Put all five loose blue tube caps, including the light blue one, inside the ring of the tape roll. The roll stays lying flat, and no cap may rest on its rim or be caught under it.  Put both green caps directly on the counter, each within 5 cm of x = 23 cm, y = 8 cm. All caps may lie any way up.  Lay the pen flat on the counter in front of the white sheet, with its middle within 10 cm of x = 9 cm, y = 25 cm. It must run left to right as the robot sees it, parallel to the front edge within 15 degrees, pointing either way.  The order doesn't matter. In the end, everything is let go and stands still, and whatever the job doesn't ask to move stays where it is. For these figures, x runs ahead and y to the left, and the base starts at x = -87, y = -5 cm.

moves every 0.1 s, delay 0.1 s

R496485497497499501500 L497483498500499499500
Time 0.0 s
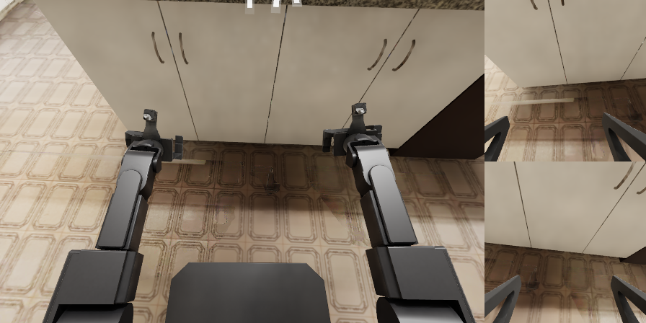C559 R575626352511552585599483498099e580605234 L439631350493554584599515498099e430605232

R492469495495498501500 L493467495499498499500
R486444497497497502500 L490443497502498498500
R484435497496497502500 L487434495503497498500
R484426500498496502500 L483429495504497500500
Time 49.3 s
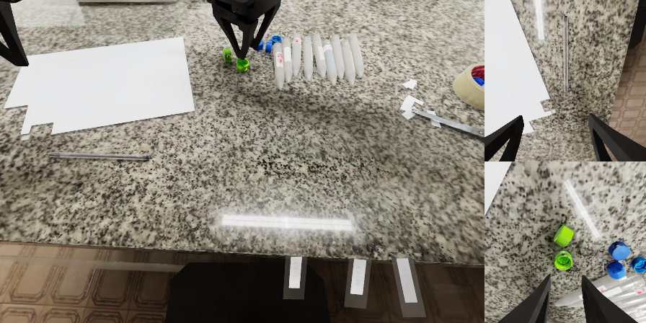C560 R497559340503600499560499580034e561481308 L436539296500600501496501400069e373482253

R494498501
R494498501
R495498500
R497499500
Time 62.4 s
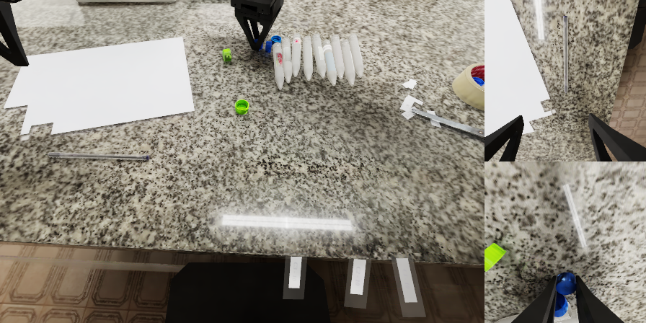C560 R503566357502600500539499592020e560489311 L436539296500600501496501400069e373482253

R500470498
R514463496501498502490
R529463493501497503490
R541475490500498502490
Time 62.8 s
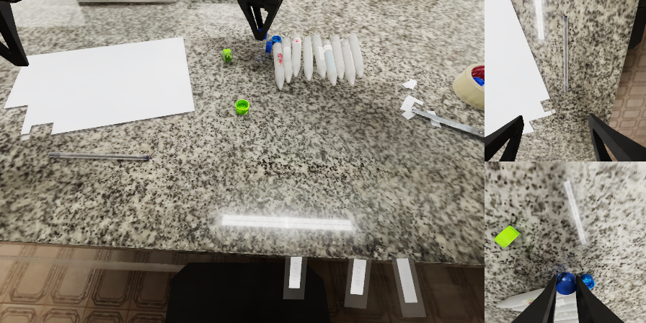C560 R508558355503600500536499593020e565485309 L435539296500600501496501400069e373482253

R539485488500498502490
R535492485500496501490
R523492489501497500490
R526492491501498500490
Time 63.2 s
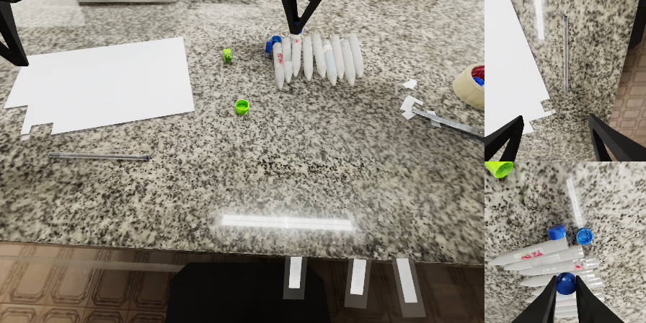C560 R521555351501600498535501594020e578482304 L436539296500600501496501400069e373482253

R531493489501496500490
R540493488501497501490
R529493492
R526493491501498500490
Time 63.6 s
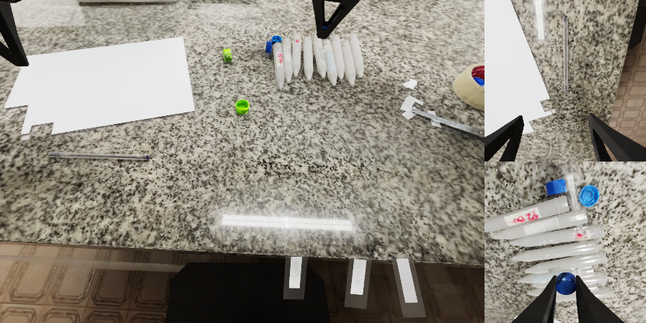C560 R533555348500600498532502595020e588482300 L436539296500600501496501400069e373482253

R529493488501495500490
R538492487501496500490
R529493493
R525493492501499501490
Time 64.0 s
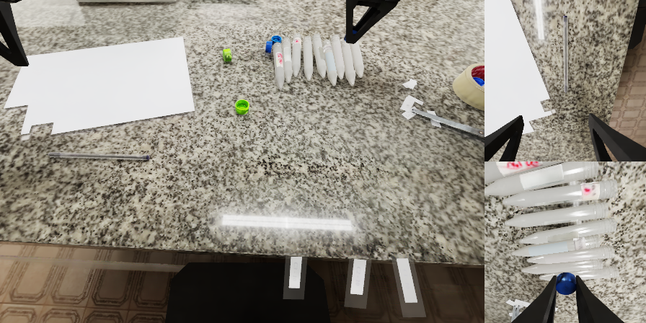C560 R544555345501600498528502596020e597482295 L436539296500600501496501400069e373482253

R529493488501496500490
R539493487502497500490
R528493492
R525493491501499501490
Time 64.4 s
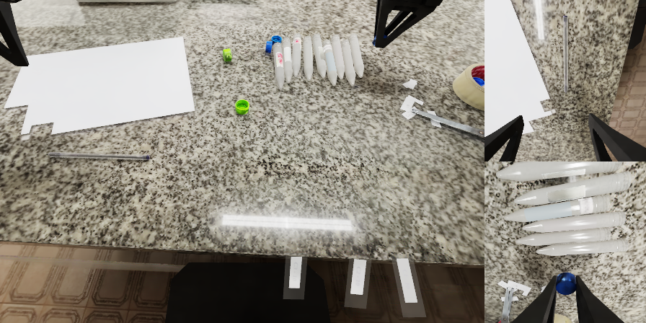C560 R555555341501600499524501597020e606483289 L436539296500600501496501400069e373482253

R529493489501496500490
R539493488501498500490
R527494492
R525494492502498501490
